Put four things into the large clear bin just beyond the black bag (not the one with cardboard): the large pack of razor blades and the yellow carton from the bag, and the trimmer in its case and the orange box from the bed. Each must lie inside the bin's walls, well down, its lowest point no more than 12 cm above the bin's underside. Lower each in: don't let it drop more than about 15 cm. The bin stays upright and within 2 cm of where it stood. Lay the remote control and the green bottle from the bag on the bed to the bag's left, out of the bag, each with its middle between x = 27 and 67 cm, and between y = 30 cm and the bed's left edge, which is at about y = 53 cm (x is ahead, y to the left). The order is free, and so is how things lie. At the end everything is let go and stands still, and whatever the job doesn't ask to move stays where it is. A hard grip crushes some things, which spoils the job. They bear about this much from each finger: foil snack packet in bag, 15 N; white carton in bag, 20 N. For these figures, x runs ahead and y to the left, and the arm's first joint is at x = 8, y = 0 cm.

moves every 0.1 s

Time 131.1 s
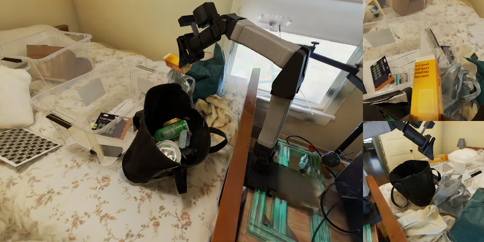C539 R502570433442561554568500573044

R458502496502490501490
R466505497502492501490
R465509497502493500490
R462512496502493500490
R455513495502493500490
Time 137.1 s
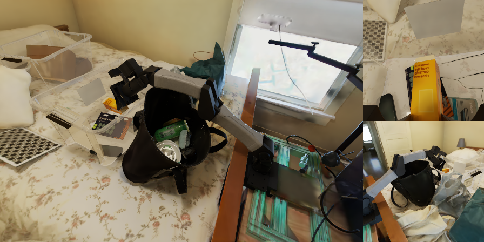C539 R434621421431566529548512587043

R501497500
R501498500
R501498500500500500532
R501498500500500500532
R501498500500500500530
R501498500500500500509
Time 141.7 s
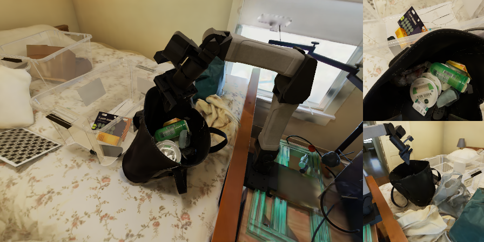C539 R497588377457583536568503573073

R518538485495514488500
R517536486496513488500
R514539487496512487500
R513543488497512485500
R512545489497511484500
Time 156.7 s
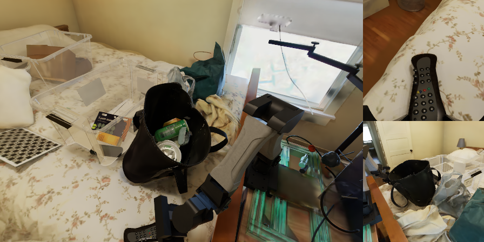C539 R492657303427568496483487598053

R501518495
R500516494
R500516494
R499515494
R500512494
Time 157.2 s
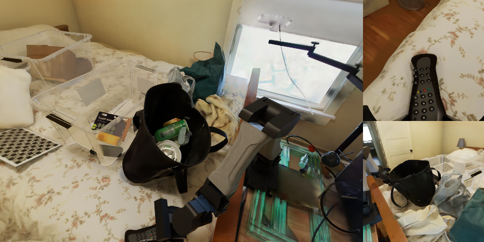C539 R492661303427568497483486598053

R500509494
R499507494
R499507493
R499507493
R499506494
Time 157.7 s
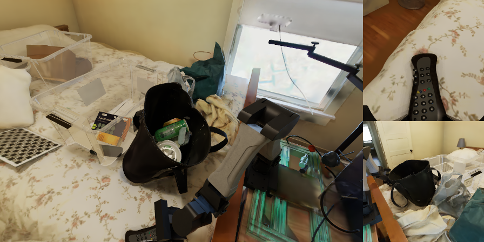C539 R492662303427569496482486597053

R499504494
R499503495
R499501495
R499499495
R499498495
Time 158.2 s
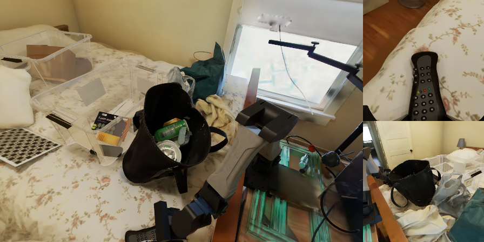C539 R492663303428569497482486597053

R499498496
R499498497
R499498498
R499498499
R499498499
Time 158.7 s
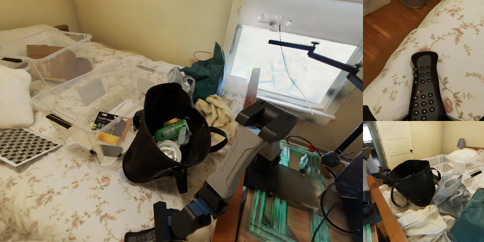C539 R492663302428569495482488598053

R499498500
R499498501
R499498501
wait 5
R500499500500500501521
R499499500500500501521
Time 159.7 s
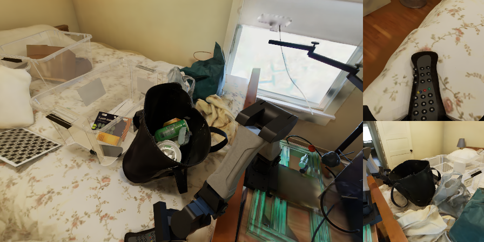C539 R492663302428569495481488598063

R499499501500501501520
hold
hold
hold
hold
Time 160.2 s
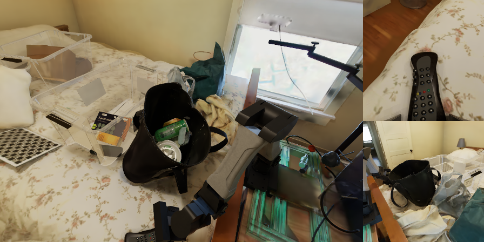C539 R492663302428569495482488598074

R498490499
R497480498499500502500
R494464496498500503500
R490448493496500505500
R489435482495499506500
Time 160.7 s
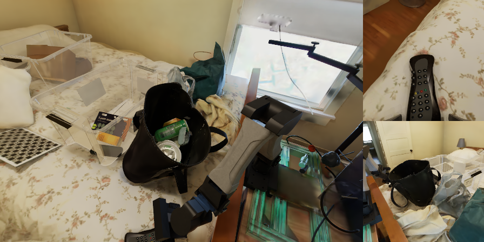C539 R492656302429570496482487597074

R490430473495498506500
R490427476495496504500
R490425480494494502500
R490423496493494499500
R490422506492493498500
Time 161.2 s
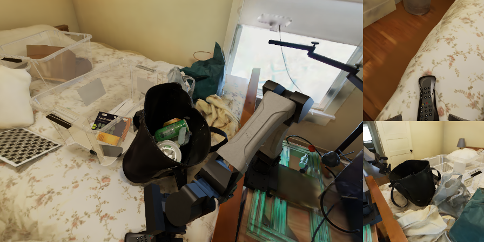C539 R489630297430571492479490597074

R491423519493494496500
R492425524494495495500
R495429526495495493500
R496431527496496492500
R501433531497497493500
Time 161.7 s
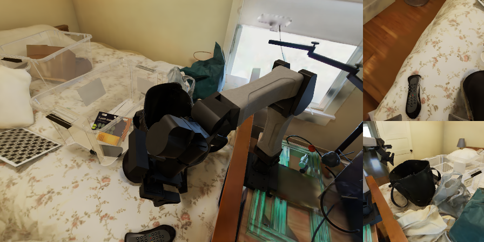C539 R487606309439579491479495598074

R503437533497498496500
R511448536498498498500
R517454538499498500500
R521466539501497500500
R520470538501497502500
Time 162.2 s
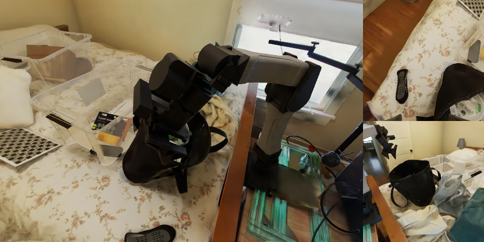C539 R491585328443582494483495598074

R520476538502497501500
R516485527502497500500
R515494528503496499500
R515498532504495497500
R519502540505495495500
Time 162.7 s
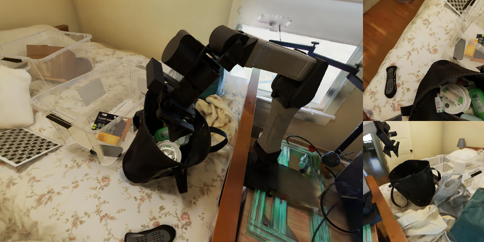C539 R495580342443582498484492598074

R517504530504495496500
R515507529504493496500
R514509532505492495500
R514510540506492494500
R513509530505493495500
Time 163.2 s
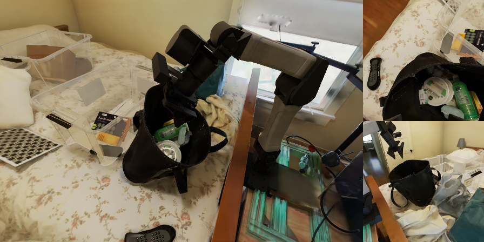C539 R497581357446584503483486597074

R510512528505492495500
R507516529506492495500
R505519537507493495500
R505515527505494496500
R504520524506494496500
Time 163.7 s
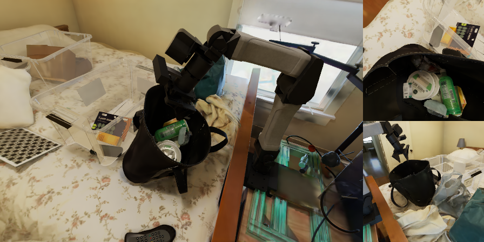C539 R498585370449585508479479595074

R502526524508495496500
R503533530509496494500
R506525524508497495500
R505527524508497495500
R503532525509497495500
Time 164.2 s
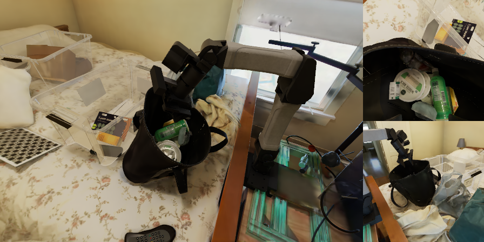C539 R495595379450585514476471593074

R503538529509498495500
R506531522507498494500
R507533521505497494500
R505537523504495494500
R507546527504495493500
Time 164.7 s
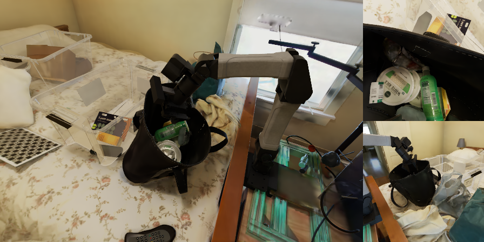C539 R494605389449584521476463590074

R508539519502495492500
R510542516500495490500
R509544517499496491500
R511550522498497490500
R512543515497497490500
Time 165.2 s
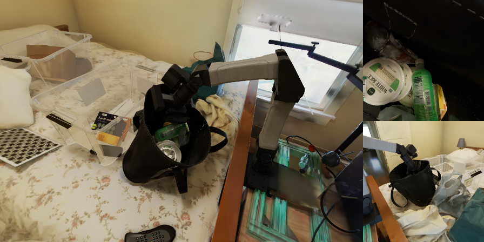C539 R495616399454586523474462589074

R505539514497497491500
R498533513498497494500
R495532515498498494500
R496527513498499494500
R496521509498498496500
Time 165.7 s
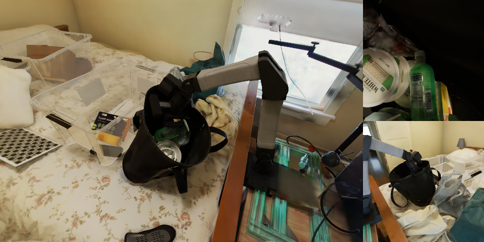C539 R495628404461589522472465589074

R493515506
R494512504
R496514502
R498516501498498498500
R500518500497498497500
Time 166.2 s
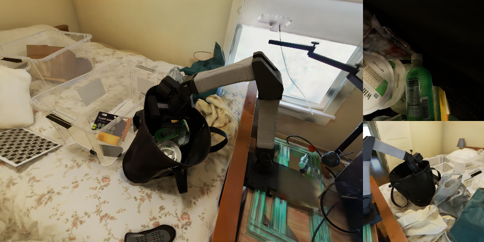C539 R492630406460589523472464589074

R501519500497498497500
R501518500497498497500
R502515500498498497500
R503513499498498497500
R503511499498498498500
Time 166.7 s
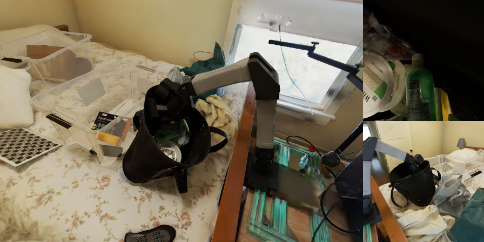C539 R492632406460589523472465589074

R503511499498498498500
R504511499498498497500
R505511498498498497500
R505510498498498497500
R504508498498499498500
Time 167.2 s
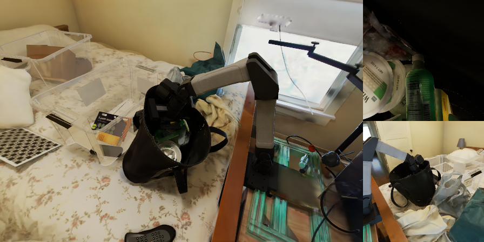C539 R492633407460589522471465589074

R504507498
R504506498
R503504499
R501501500
hold
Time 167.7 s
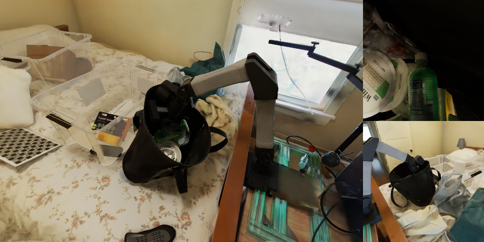C539 R492635406461590520470467589074

hold
R498508501500498500500
R495515502500496500500
R494522502500496500500
R495522502500496499500
R495518501500497499500
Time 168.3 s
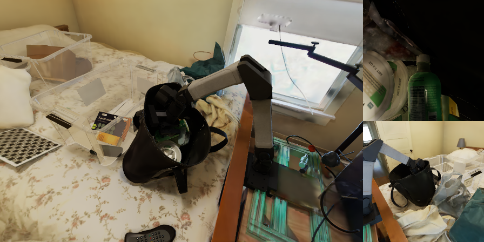C539 R491642407461590519467467588074

R496510501
R496507502
R496506502
R496508502
R496508502
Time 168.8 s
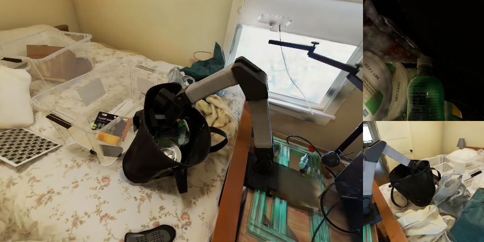C539 R489645408461590518465467588074

R496508502
R495508503
R496505502
R497501502
R497498501
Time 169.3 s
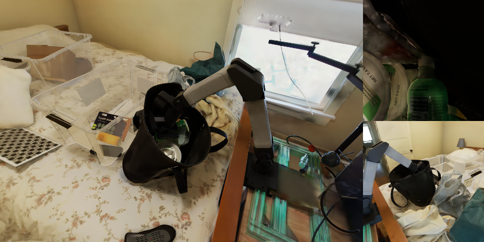C539 R489649408462591518465468588074

R496497502
R496497501
R496497501
R497497501
R497498501
R497498501
R498498501
R498498501
R498498501
R498498501
R498498501
R498498501
R498498501
R498498501
R498498501
R498498501
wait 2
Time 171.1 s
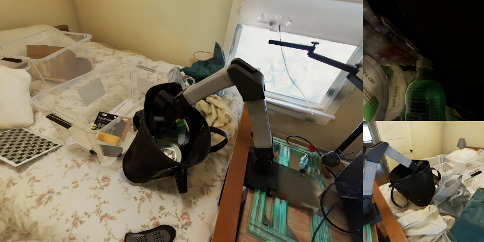C539 R488648408461590519465467588074

hold
R500500500500500500460
R500500500500500500460
R500500500500500500460
R500500501501500500460
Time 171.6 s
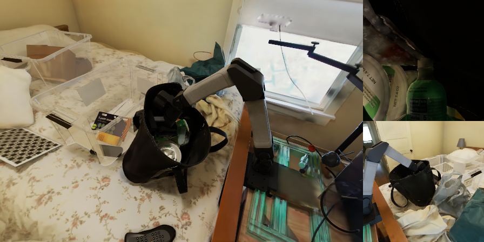C539 R488648408461590518465468588058

R500500501501500500460
R500500501501500500460
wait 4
R497491501501500502490
R494482501502500504490
R490473502503500506490
R487463502504500507490
R485453502504500509490
R483444503505500511490
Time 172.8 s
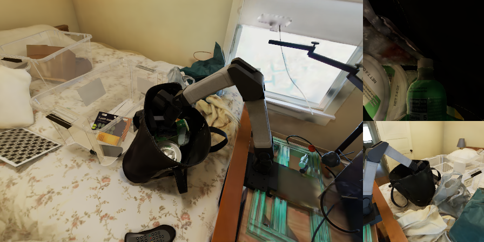C539 R488647408461591517465468588058

R483436502506501512490
R483428500506501513490
R483424495506499514490
R484424490506497513490
R486429488506494513490
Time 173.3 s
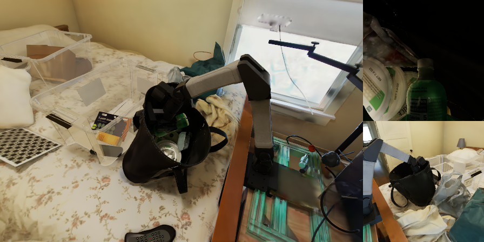C539 R487636406459589518464466587058

R485431488507491513490
R486431487507489514490
R486429485507487514490
R489430479507486514490
R492434475506486513490
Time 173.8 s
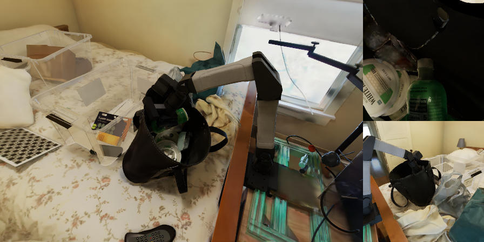C539 R486626401453587514456462581058

R498443467505485512490
R504453459503484510490
R506463466502488508490
R512471463501489506490
R516475462501490504490
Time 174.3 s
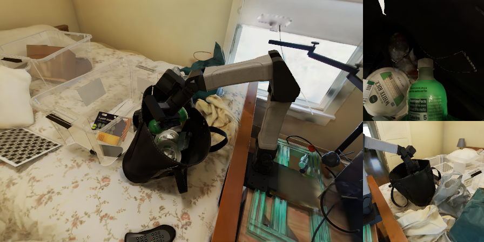C539 R486617389446584507446459574058

R519475456502489504490
R514474466502492505490
R516463464503494506490
R520455460504497506490
R525445462506503502490
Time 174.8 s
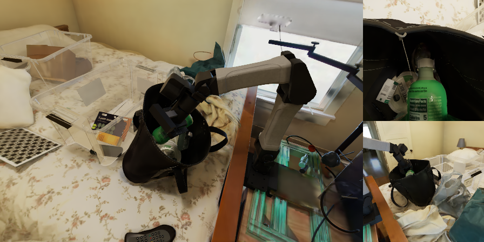C539 R493613372449586501436461566058

R524435469507509499490
R523421493506516503490
R520411511505521511490
R529416521500523514490
R542423524496524514490
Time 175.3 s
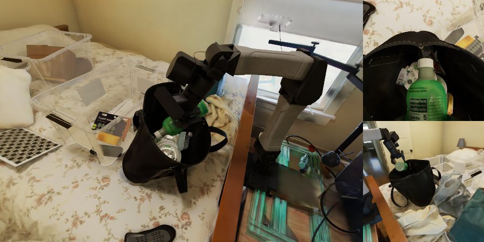C539 R503592367456589509443464574058

R533440519496518514490
R528440506492516517490
R526442493488514517490
R519449478484512515490
R509453467483511517490
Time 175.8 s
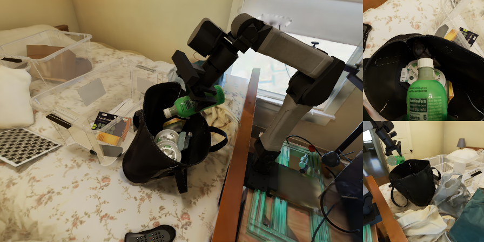C539 R511575368447585508462468587058

R503461462483509515490
R498473456484506512490
R492480457485506510490
R486486457486506508490
R488488468489506506490
